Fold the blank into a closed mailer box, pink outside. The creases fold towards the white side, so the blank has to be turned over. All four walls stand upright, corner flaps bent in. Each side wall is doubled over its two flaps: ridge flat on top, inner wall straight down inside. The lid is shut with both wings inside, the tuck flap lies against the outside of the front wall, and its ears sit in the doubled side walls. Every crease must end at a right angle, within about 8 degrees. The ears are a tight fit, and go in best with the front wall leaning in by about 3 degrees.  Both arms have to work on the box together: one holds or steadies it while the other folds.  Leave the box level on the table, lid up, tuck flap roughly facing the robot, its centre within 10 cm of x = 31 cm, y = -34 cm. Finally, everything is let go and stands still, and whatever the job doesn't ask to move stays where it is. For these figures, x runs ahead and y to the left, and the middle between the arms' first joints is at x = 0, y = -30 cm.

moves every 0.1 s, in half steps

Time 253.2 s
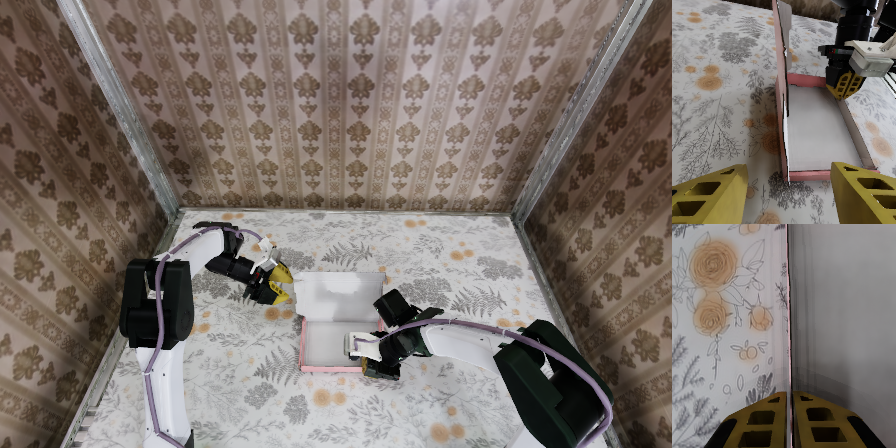C548 R515708325450586495501507600001 L473681362590540482490478403045

hold
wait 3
L509504499
L517504500
L523506498500498503500
L520506500
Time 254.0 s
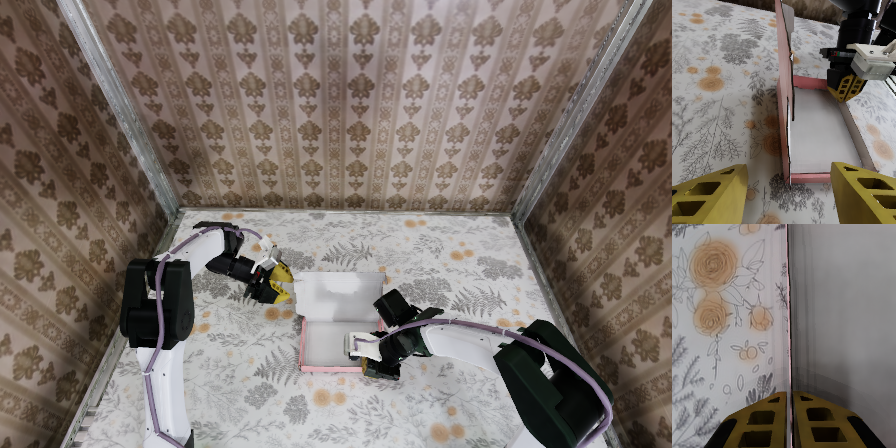C548 R515708325450586495501507600001 L474681363590540482491477403045

L524506495
L524500495
L525496497
L526492496
L524490495504498499500
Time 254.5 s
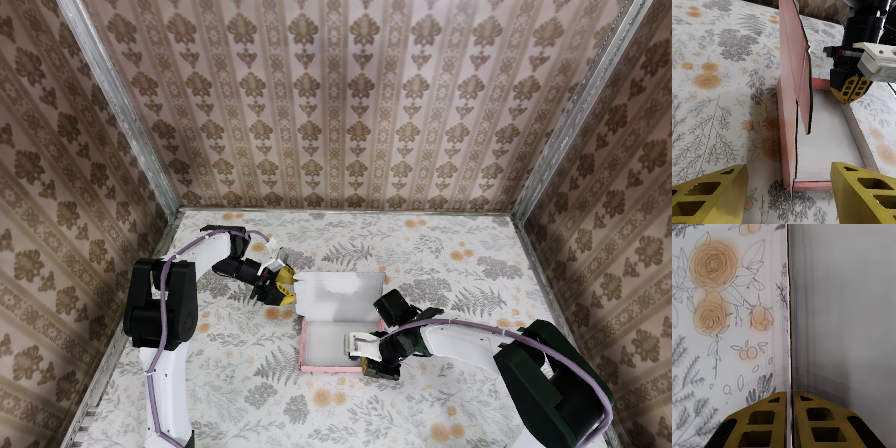C548 R515708325450586495501507600001 L477684362590540482492474404045

L516488496506498498500
L513482498507498500500
L509478499509500499500
L510478497512500499500
L509478496512500499500
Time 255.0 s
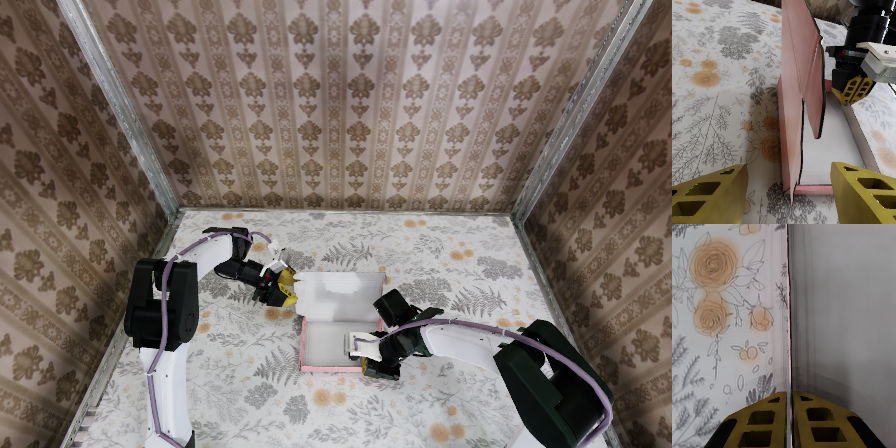C548 R515708325450586495501507600001 L478684362590540482493473404045

L508478497509500499500
L506482501507500500500
L501494502
hold
hold
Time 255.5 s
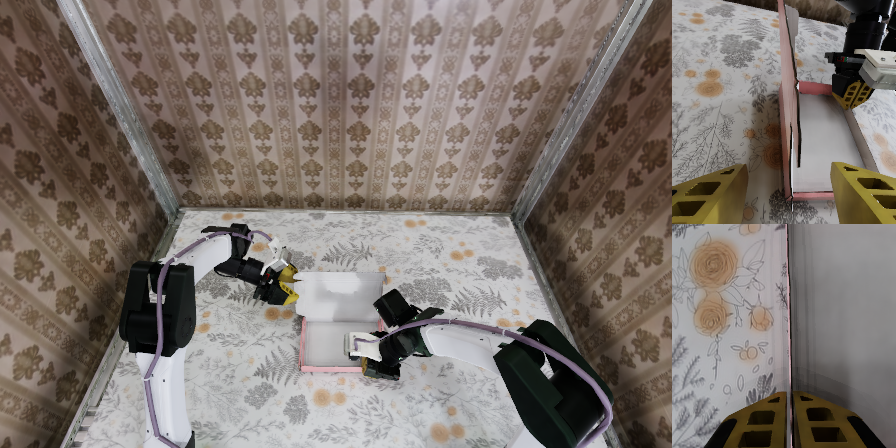C548 R515708325450586495501507600001 L479681362590540484493477403045

hold
hold
L500502497500500500460
L500502497500502500460
L500500500500500500475
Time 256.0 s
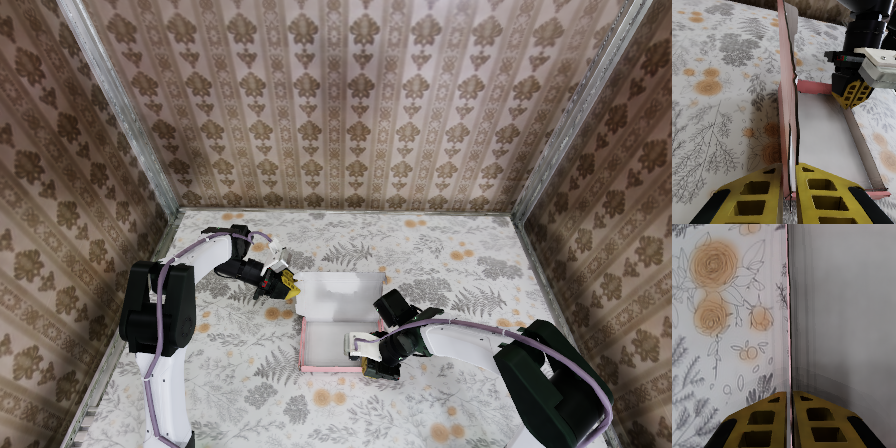C548 R515708325450586495501507600001 L479682362590540484493477403002

hold
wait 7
L500498497504486502498
L500496493507472507498
L501496492510460507498
L504498499509452509498
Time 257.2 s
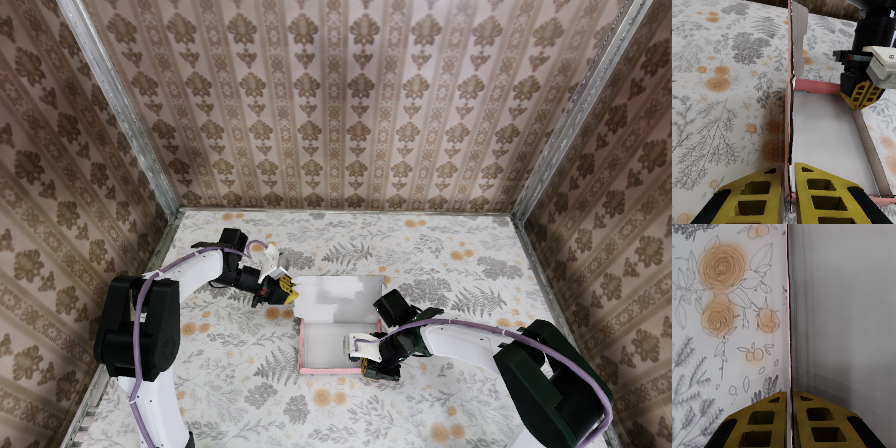C548 R514708324449586493499508600001 L478681358590544497505483402002

R504502505502504496499 L507502507507448507499
R505502506504504495499 L508502511506446505499
R505502506502504496499 L509502513505444504499
R506502508502504496499 L509502513505444504499
R506502508502504496499 L510504510505442504499
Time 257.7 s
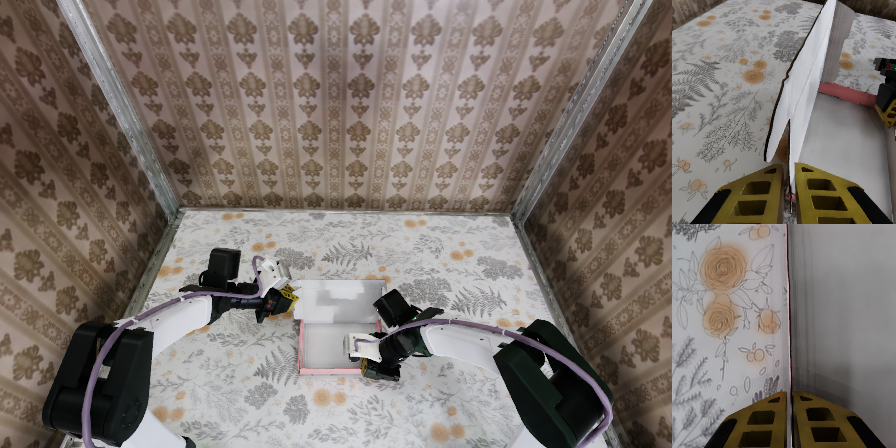C548 R514708324449585493499508600001 L478681356584547528536490407002

R505502506502504496499 L509504509507442503499
R504502505502504496499 L507504507508442501499
R504502505 L506504505510444500499
R504500505 L504506505512444499499
R502500503 L502506503512444499499
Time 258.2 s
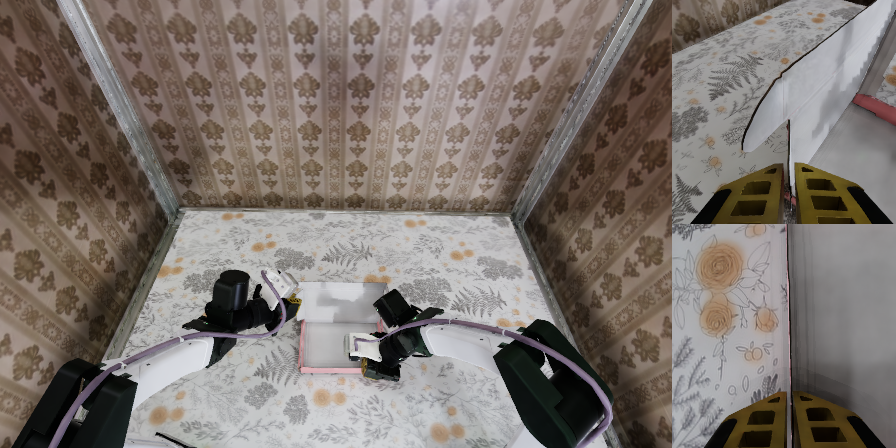C548 R515708324449586493501508600001 L480681355568547556564498424001

L502506503512444499499
L501504502512442496499
L498504501512442496499
L497504500514442495499
L496504498514444495499
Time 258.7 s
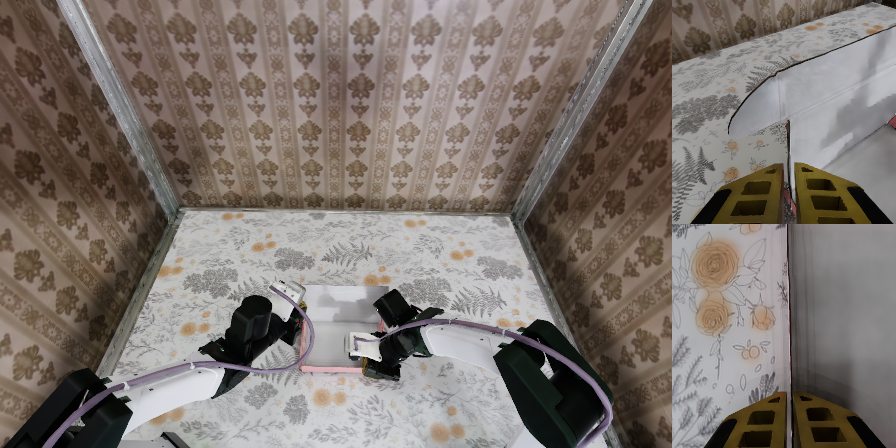C548 R515709324450586494502508600001 L481681354546543578586502449001

L496502498516444496499
L494502499515444494499
L494502502517442493499
L494502502519442492499
L494500502519440492499
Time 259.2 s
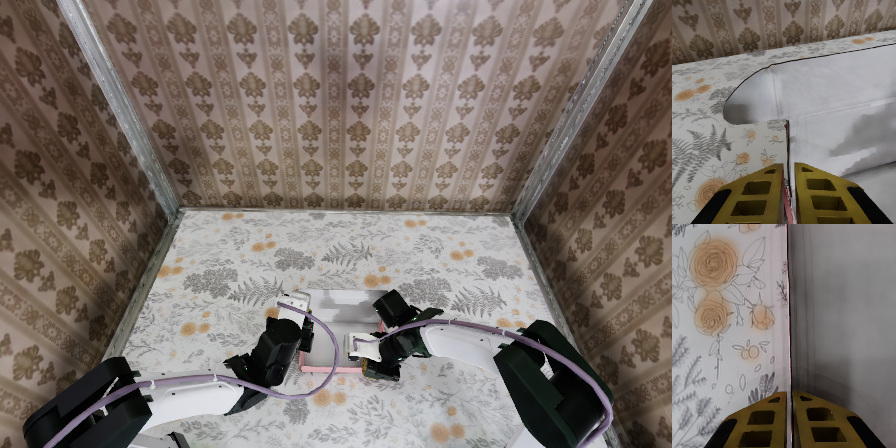C548 R515709324451587495502507600001 L482682352520536591597503478001

L496498501517440493499
L496496501518440494499
L494496502514456495499
L492496503510470497499
L492496503509482499499
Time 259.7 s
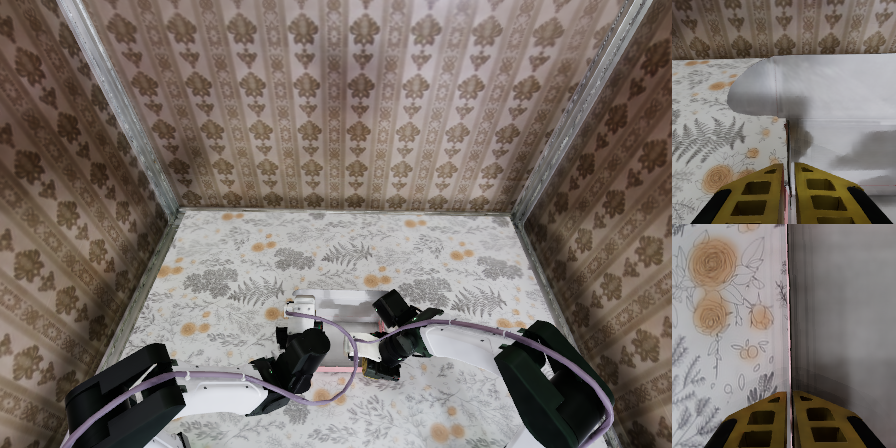C548 R515709324451587495502507600001 L483682351500531595600501500001

L492496503507486500499
L494496505507486500499
L494496505507486500499
L494496505507488500499
L494496505506492501499
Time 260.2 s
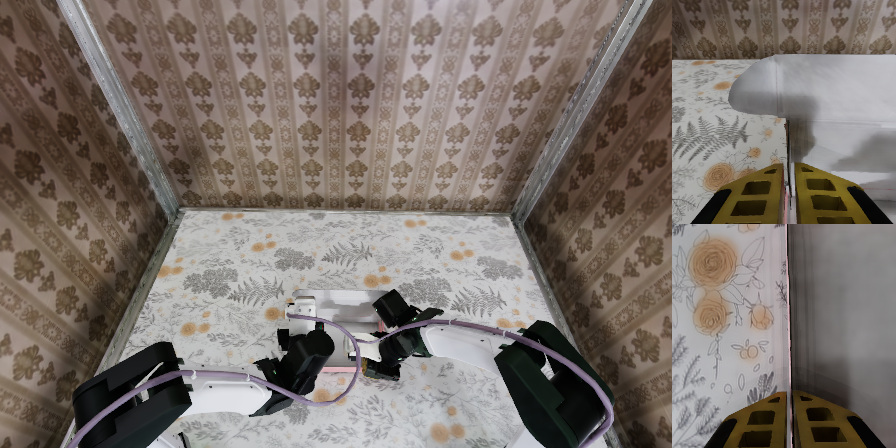C548 R515708324451587495502507600001 L483682351496529596600500504001

L494496505506494501499
L494496505504496502499
L494494505
L492496503
L492496503
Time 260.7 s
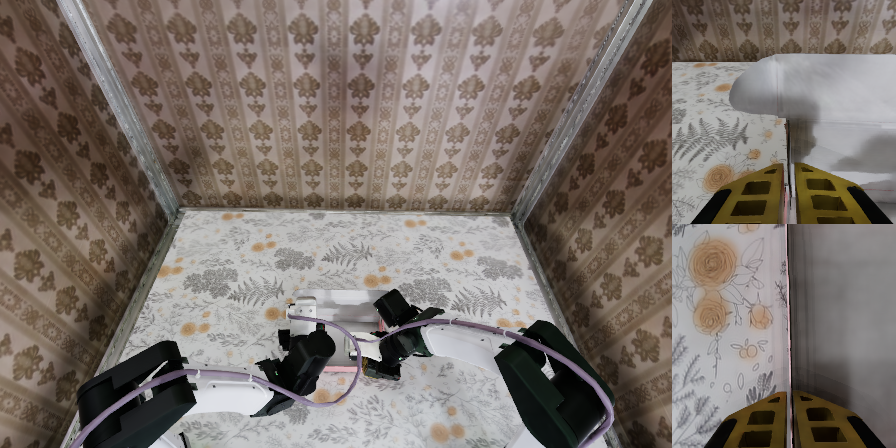C548 R515708325450587495502507600001 L483682351496528596600500504001

L492496503
L494498502
L496498501
L496498501
L496498501
L496498501
L496498501
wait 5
L499498508490498500499
L498496514483498500499
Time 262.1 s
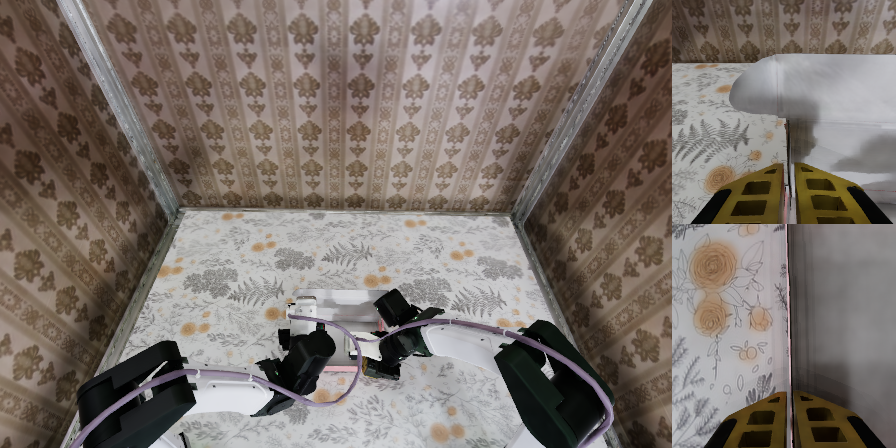C548 R515708325450586495502507600001 L483682352495528596600501505001

L498496518476498500499
L498498518473502500499
R505502496 L499500516471502501499
R505502496 L499502516470502499499
R504502495 L497502512473502500499
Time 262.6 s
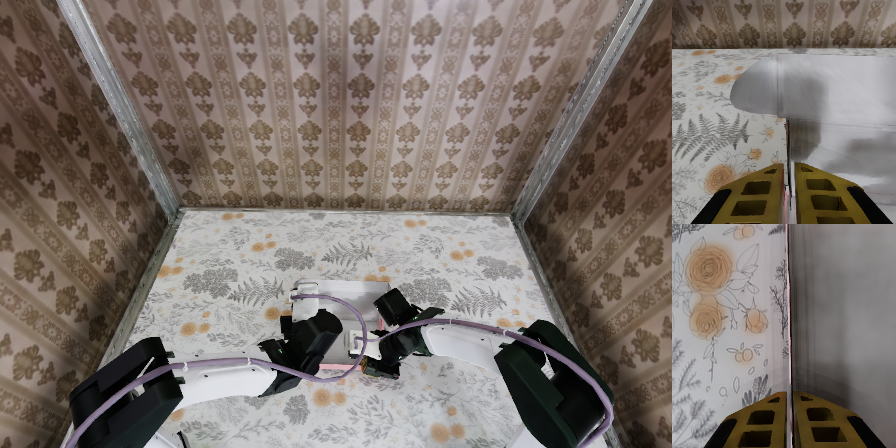C548 R515708326449586496502506600001 L483681356493540591600502506001

R504502495 L496504505480502500499
R504502495 L496504501484502499499
R504502495 L496504498489502498499
R504502495 L495504496490502500499
R504500495 L496504495492502499499
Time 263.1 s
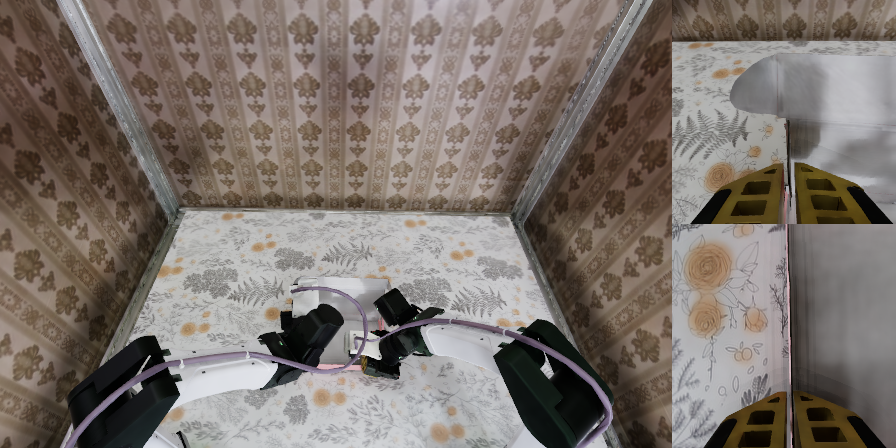C548 R515708325450586496502506600001 L483681357493544590600502506001

R504500495 L495502496492502499499
R502500496 L496502498493502500499
hold
hold
hold
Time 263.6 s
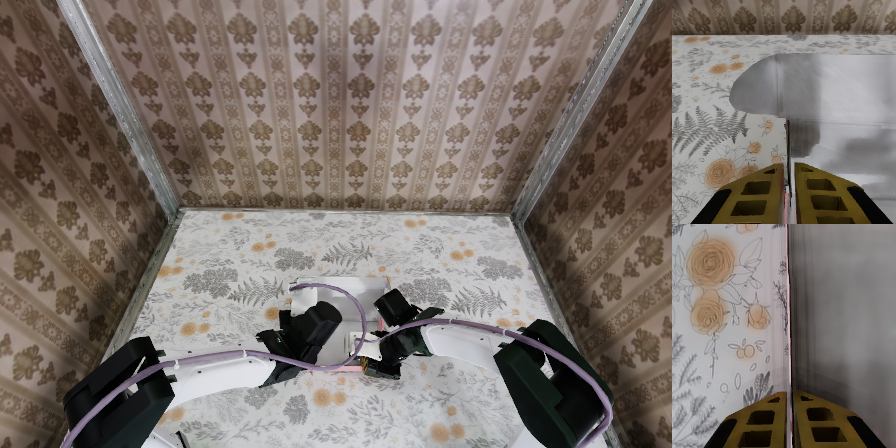C548 R515709325450587495501506600001 L483681356494547588600502505001

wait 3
L500500497
L502500496
L502500496
L502500496
L502500496
L502500496
L502498496
hold
hold
L502500499501500502519
L500500500501500502519
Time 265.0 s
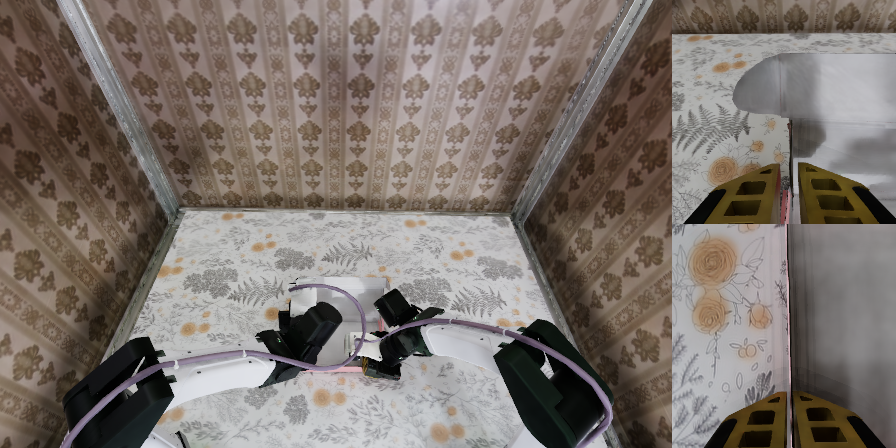C548 R515709325450587495501507600001 L482681356492547588600503507012

L503498500500502500514
L508498501
L511498502499504496500
L513498501501504494500
L511498502501504494500
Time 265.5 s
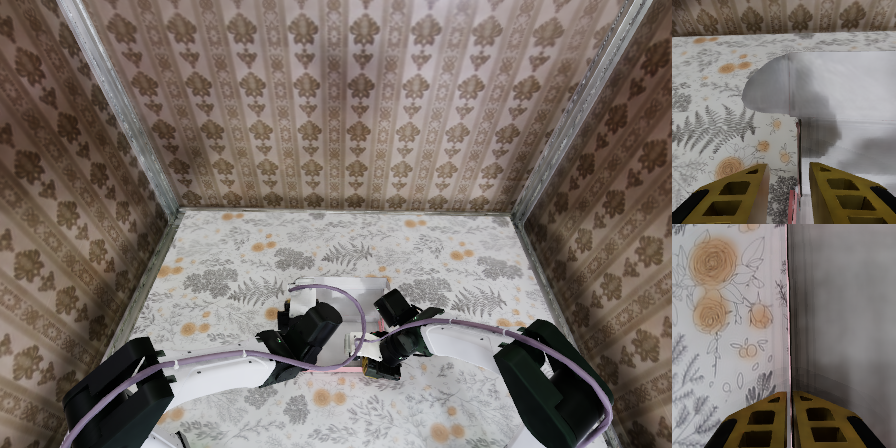C548 R515709325450587494501507600001 L481681356491547588600505507019

L511498502501504494500
L511498502501504494500
L508498501501502494500
L507498503
L506498501
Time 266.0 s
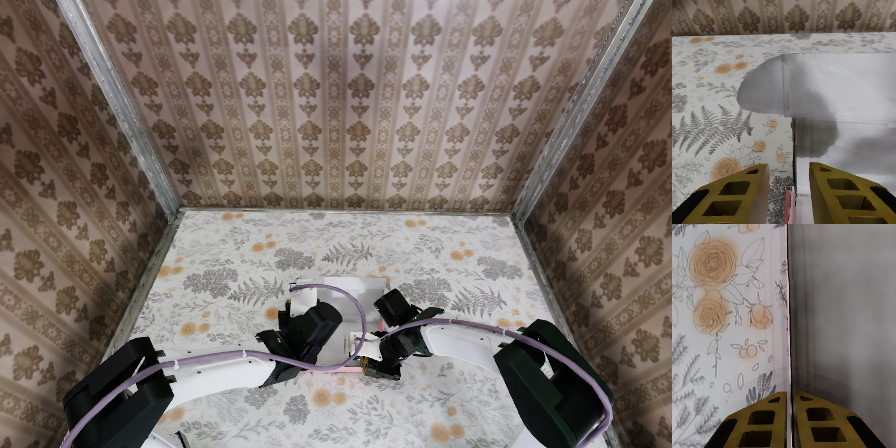C548 R515709325450586494501507600001 L482681356493547588600504506019

hold
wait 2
L500498480
L502496459
L497492445500506500500
L484496440498508504500
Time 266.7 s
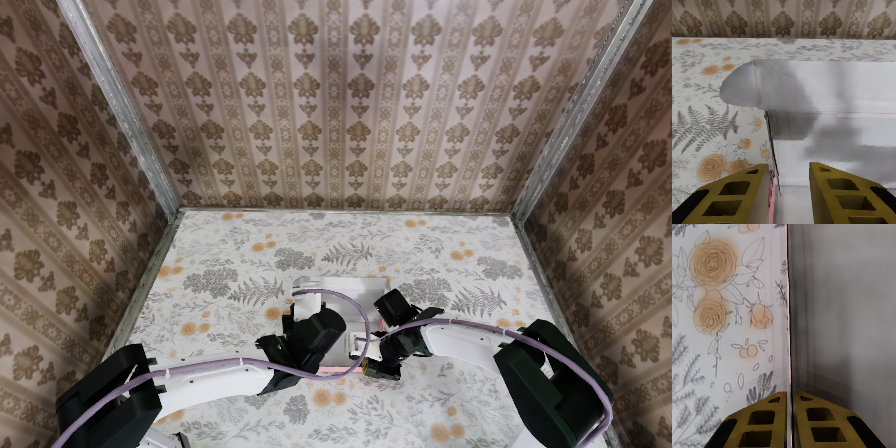C548 R515709325450586494502507600001 L486678353499545589600498502019

L461506456497518510510
L456516473497528512510
L459518485497540512505
L471508494499548508500
L484502494501554504500
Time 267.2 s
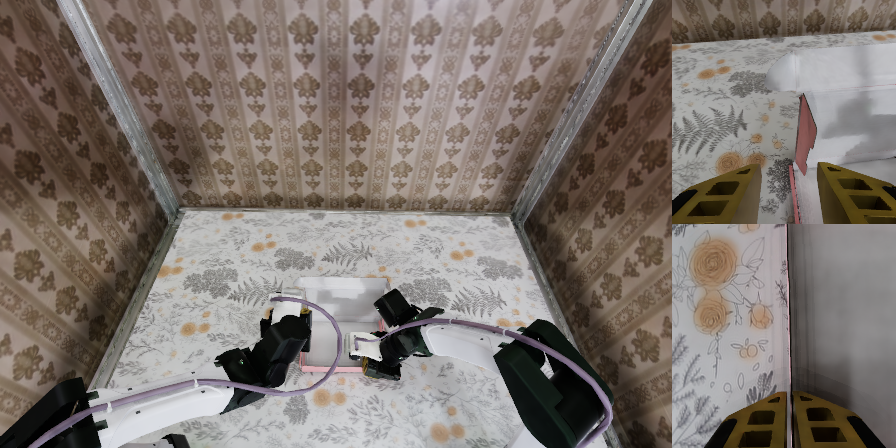C548 R515709325450587494502508600001 L478676347514545588599498485029

L493500493501558504500
L498504494502558503510
L504506495502558503510
L505508494504558502506
L507506493503558500500
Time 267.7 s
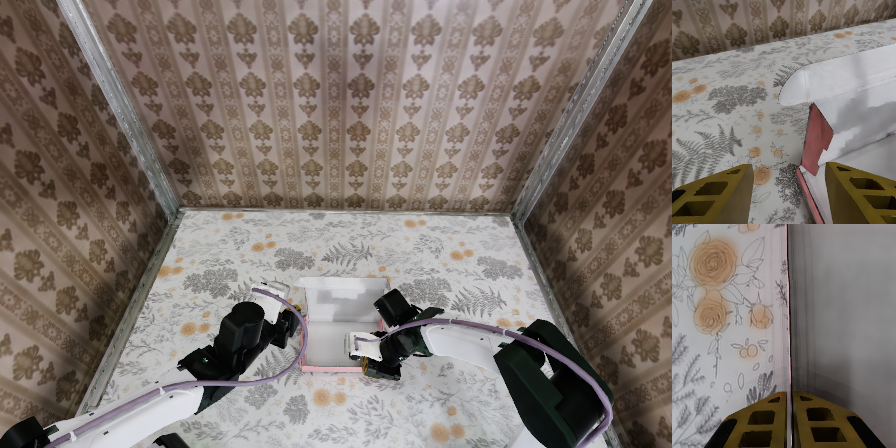C548 R515709325450587494502508600001 L474674349535544583592498462039

L507504493504558499500
L509502489506558498500
L511500487505560496500
L511500487505560496500
L513500491504560495500
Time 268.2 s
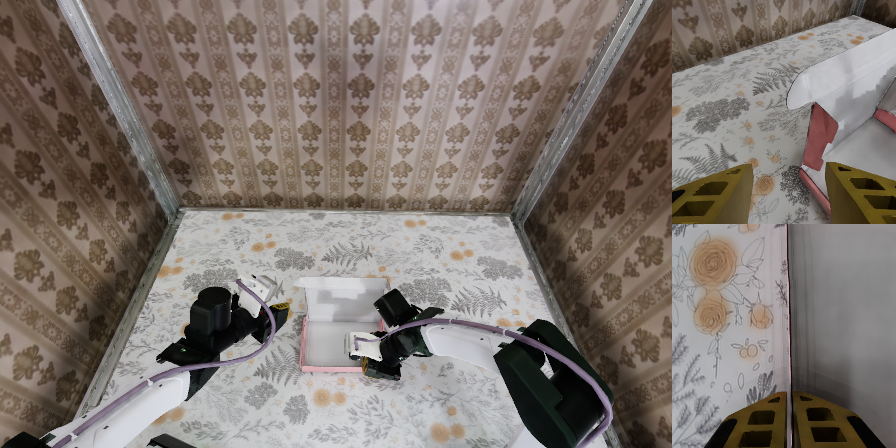C548 R515709325450587494502508600001 L470673351558542570578497437039

L516498496504560495500
L520488500507560493500
L517488500506560491500
L515494497504560492500
L511498492500558493500
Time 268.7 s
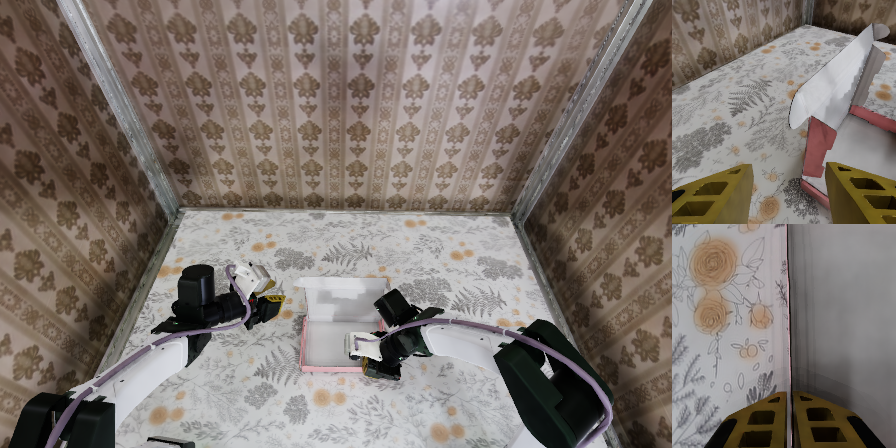C548 R515709325450587494502508600001 L469670355576536554559498419039

L509502489497558492500
L507506485494558492500
L508512487485556489500
L510516483474556484500
L512518479466552483500
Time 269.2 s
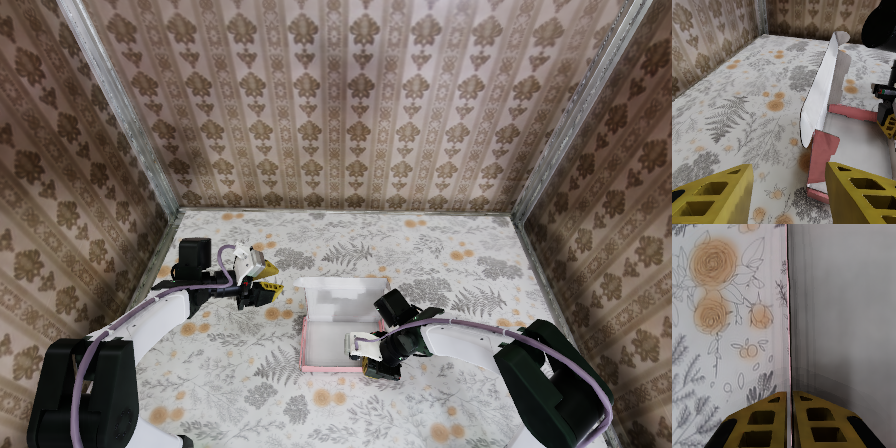C548 R515709325450587494502508600001 L469667361590533528530499405039

L510518473463550482505
L507518465461542484500
L506516464460538482500
L505514462456536480500
L503510463456532480500
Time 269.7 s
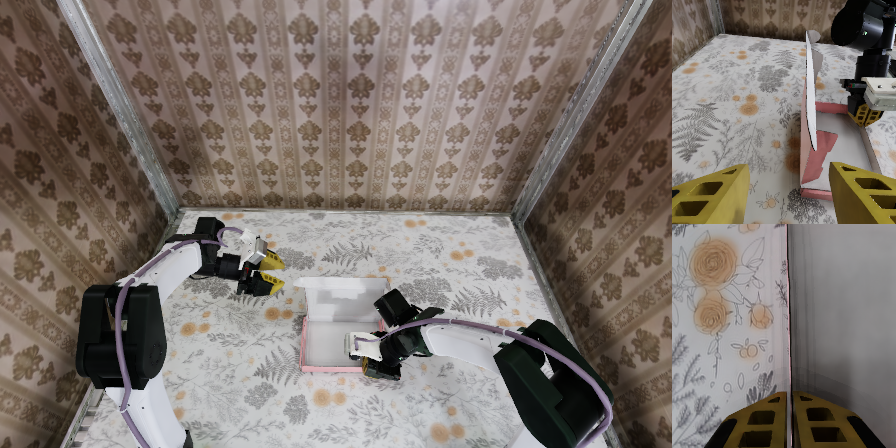C548 R515709325450587494502508600001 L471668364594533502506491401043

L501506460460522482500
L501500453464512484500
L500492458469504485500
L499492471472500485500
L500494480473498487500
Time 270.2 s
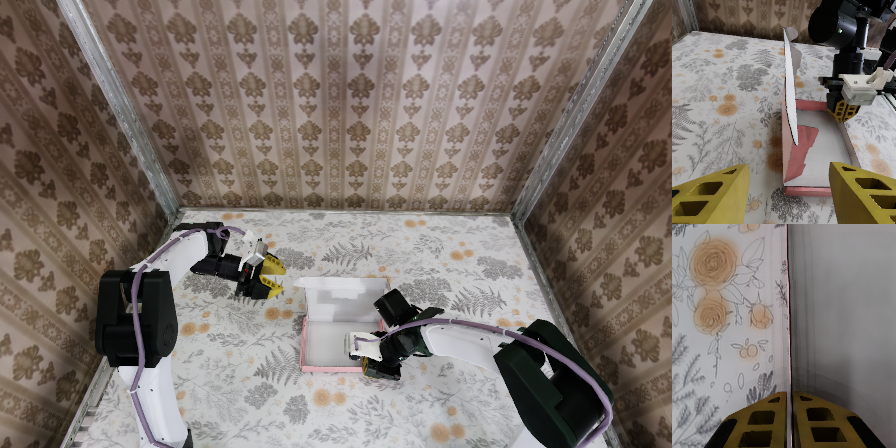C548 R515709325450587494502508600001 L471669361595531492497485401043

L500496483473496487500
L499498486475496489500
L499500488477498492500
L501502487482498496500
L500500490487500499500
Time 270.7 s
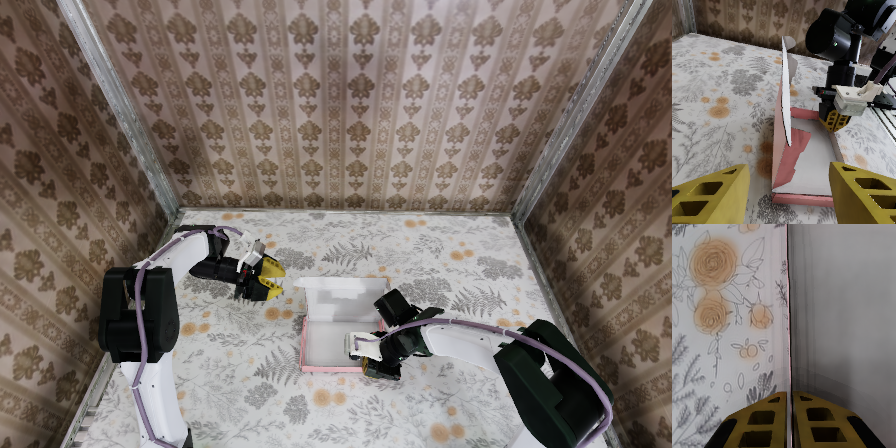C548 R515709325450587494502508600001 L471669360596525491497477403043

L500496493494500499500
L501498494
hold
hold
hold
L513500501491500501500
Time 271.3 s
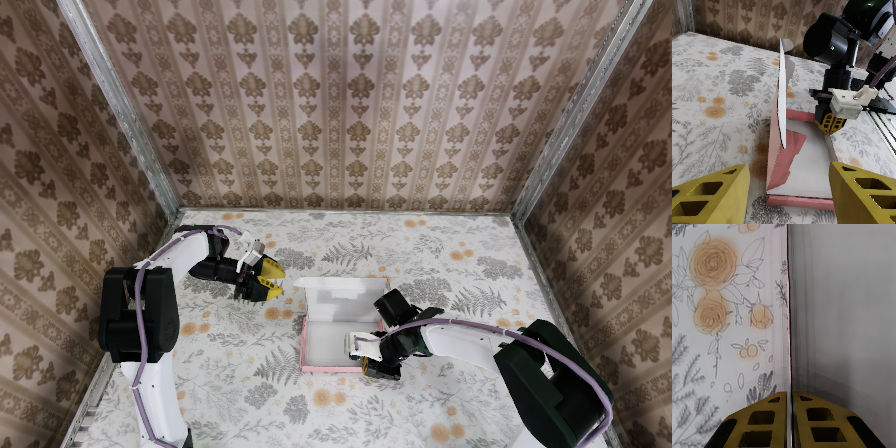C548 R515709325450587494502508600001 L471669359596525491497474403043

L524500502482500503500
L528500505480500502500
L530500508481500501492
L530500511486500501492
L527500513488500501495
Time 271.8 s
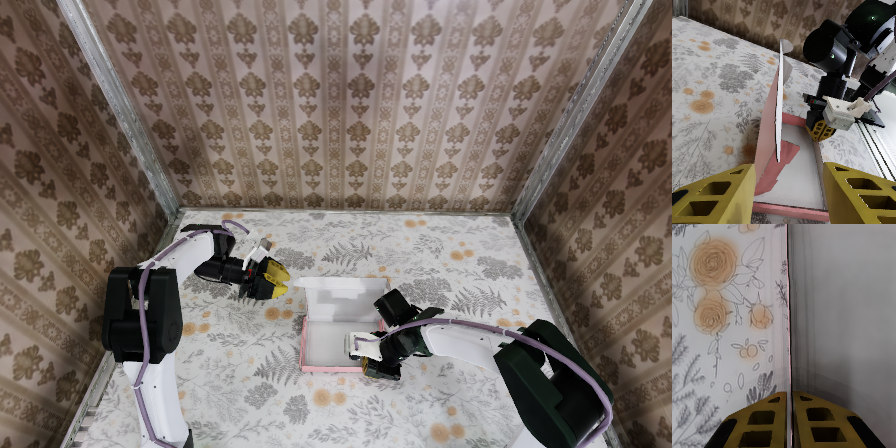C548 R515709325450587494502508600001 L474668358596524488498461408036

L525502514490500500500
L526504516490500500500
L528506515490500500500
L522506514493500500500
L517504513
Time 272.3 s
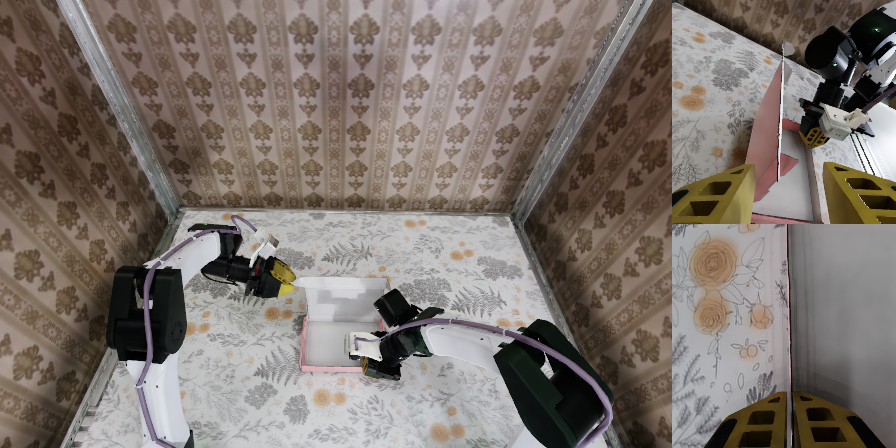C548 R515709325450587494502508600001 L477668358596524486499452412036

L512504513
L509504513
L509504513506502498500
L509504513506502498500
L507502510506502498500
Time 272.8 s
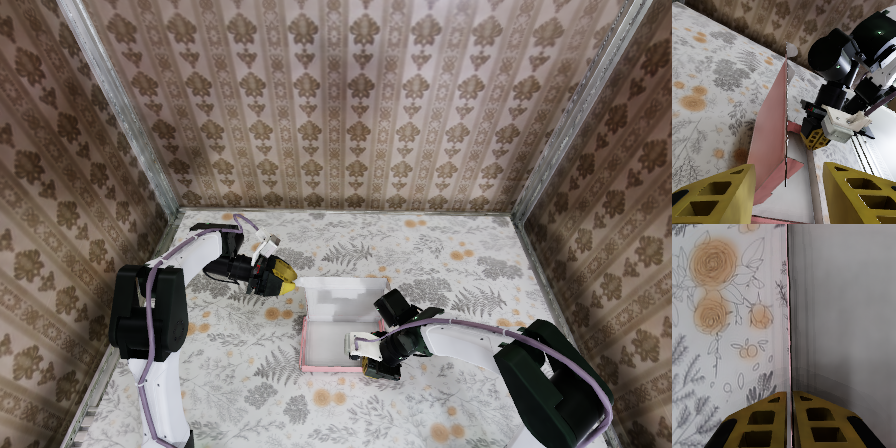C548 R515709325450587494502507600001 L478669360596523486499451413036

L506500505
L502498503
hold
hold
hold
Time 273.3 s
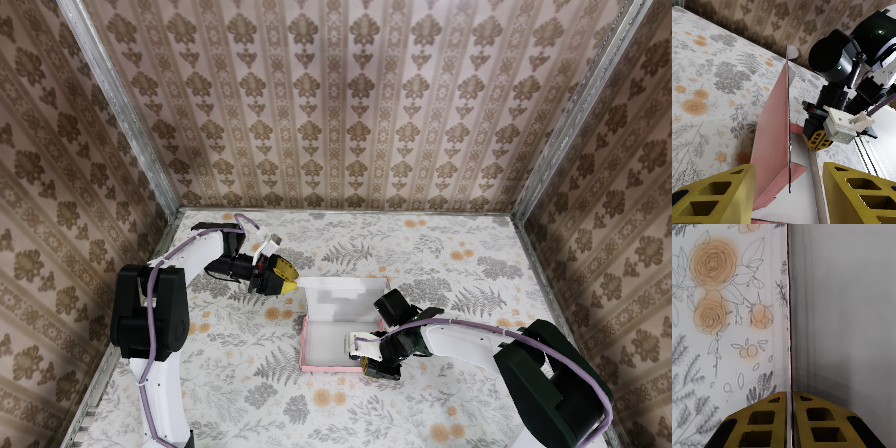C548 R515709325450587494501507600001 L478668360596523486498453412036

hold
L500502500500500500464
L500500500500500500464
L499500498500500500486
hold
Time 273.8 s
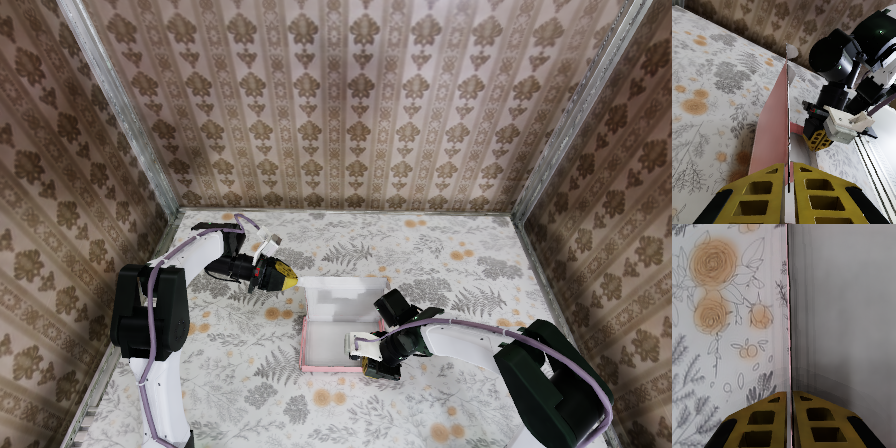C548 R515709325450587494501507600001 L478669360596523486498453412000

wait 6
L500500497505486506500
L500500497511474515500
L501500494518462522500
L501498512525454529500
L503496528528448529500
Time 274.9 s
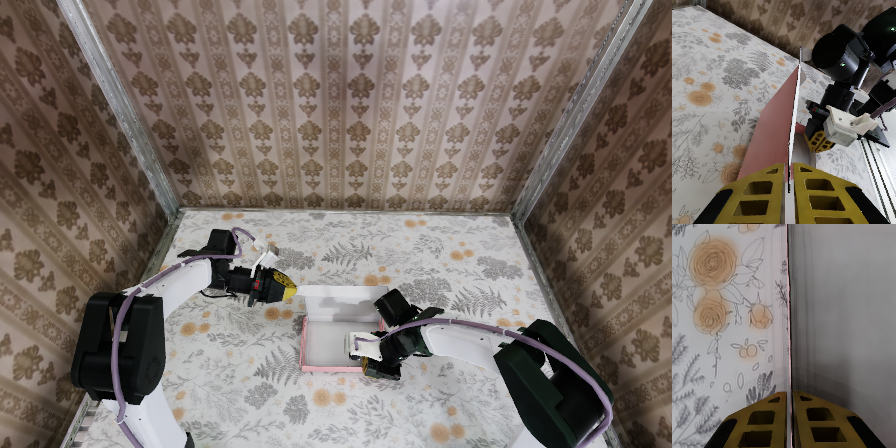C548 R515709325450587494501507600001 L478669354596527497510454412000

L502496538530444528500
L501496539529440526500
L501496536528438525500
L500498534528436522500
L499498530527436520500
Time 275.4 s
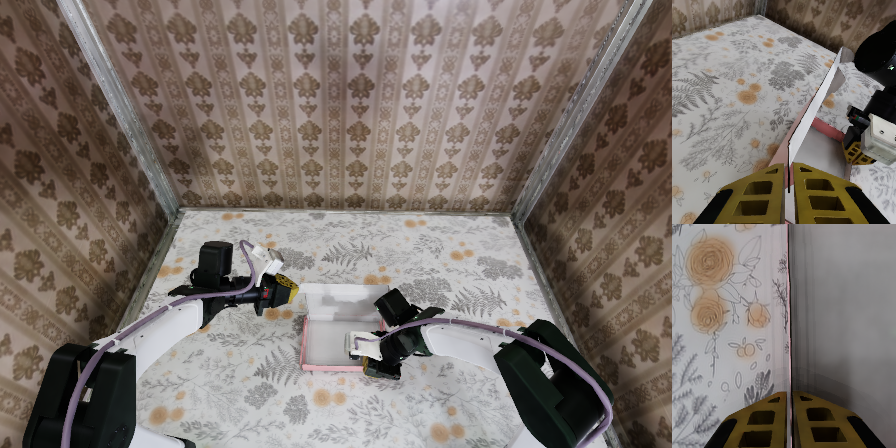C548 R516709325451587495502507600001 L480668355587539531543471414000

L497500527526434519500
R498500497 L496502522523434515500
R496500495 L494502516521436512500
R496500495 L494502512521436509500
R496500495 L493504507520438508500
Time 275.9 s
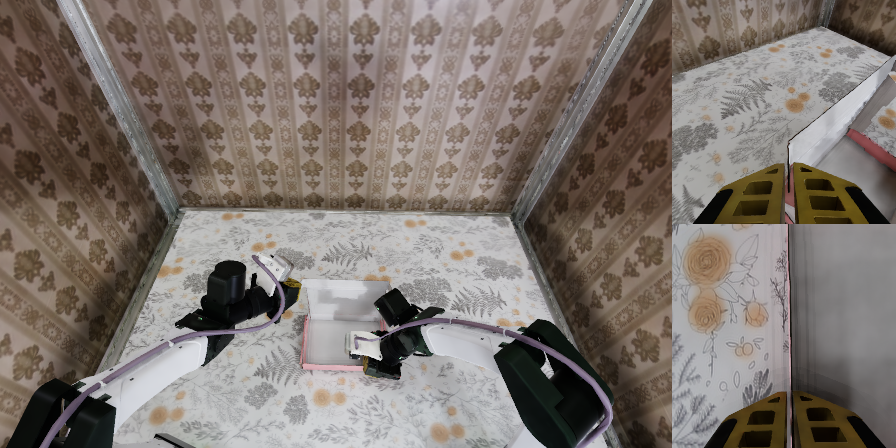C548 R516709325451587495503507600001 L481668358567540563572489431000

R498500494 L491504504521438505500
R498500494 L490504500520440503500
R498500494 L489504495518440502500
R496500495 L488504494520442500500
R496500495 L488504494520442500500
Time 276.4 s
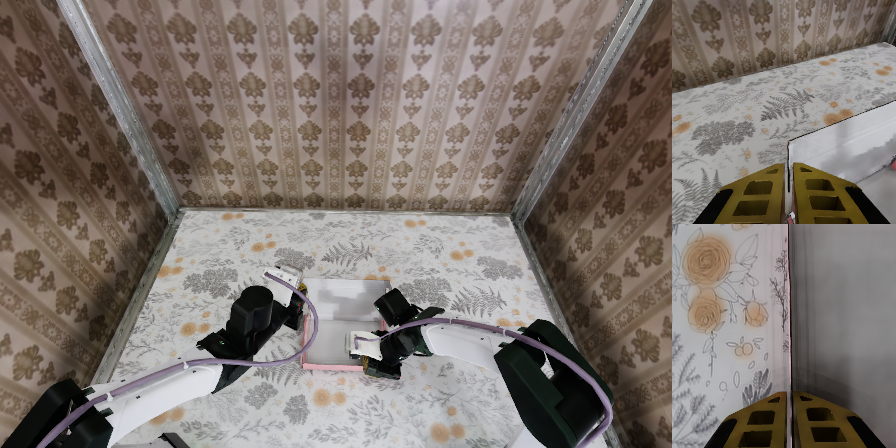C548 R516709325451587495503507600001 L482668358540533586591499458000

R496500495 L488504497519442499500
R496500495 L488504497516442498500
R496500495 L486502495510444497500
R498500494 L488502497506442498500
R498500494 L486502498503456498500
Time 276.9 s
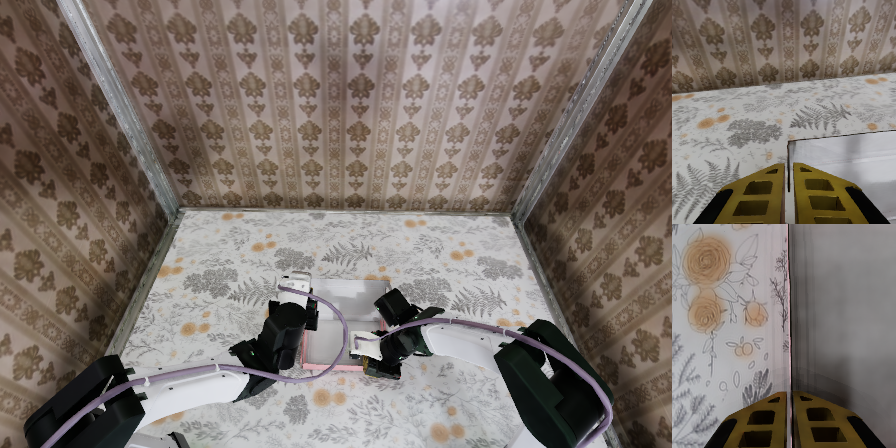C548 R516709325451587495503507600001 L483669359511526596599502488000

R498500494 L485502496502472499500
R498500494 L485502493500484500500
R496500495 L486502495500488500500
R496500495 L486502495500490500500
R498500494 L486502495501490502500
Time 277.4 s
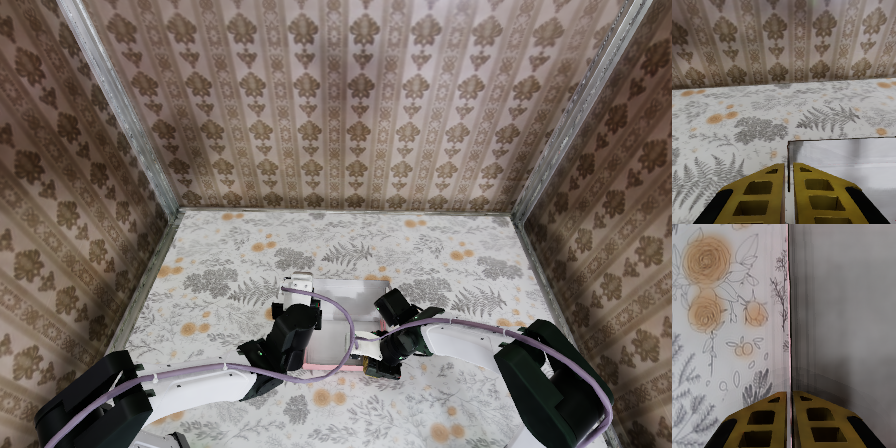C548 R516709325451587495503507600001 L483669358506526596600502494000

R498500494 L486502498501490502500
R499500496 L487502499501492502500
R499500496 L488502501501494502500
L490500500
L491500501
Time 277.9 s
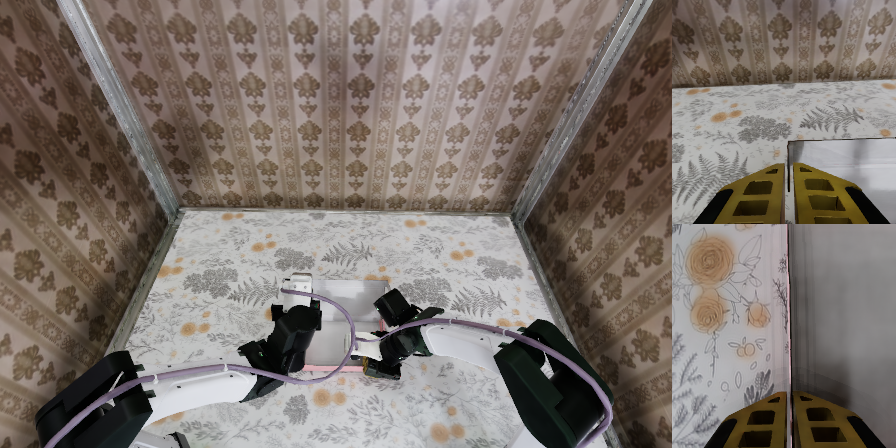C548 R515709325451587495502507600001 L482669358503526597600502496000

L493500500
L494500502
L494500502
L496500501
hold
L497500500500500500520
L497500500500500500520
L500500500502500499514
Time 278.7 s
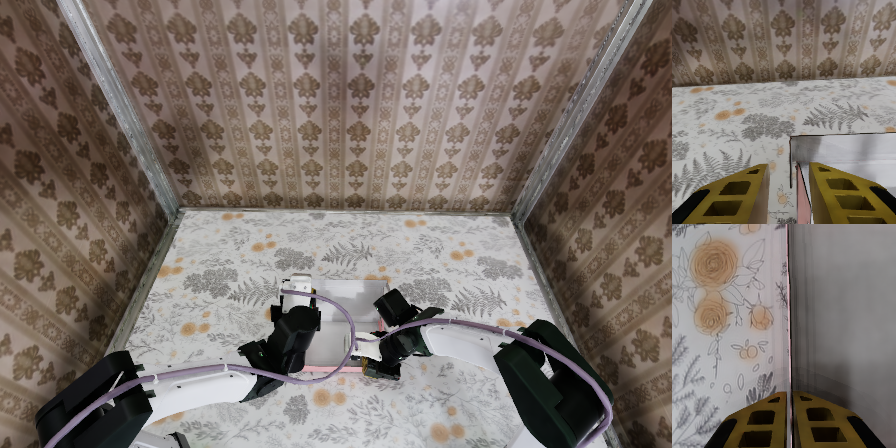C548 R515708325450586494501507600001 L481670358502527596600503497019

L503496500
L503494500
L504488502504500495500
L504486502504502495500
L505486504504502495500
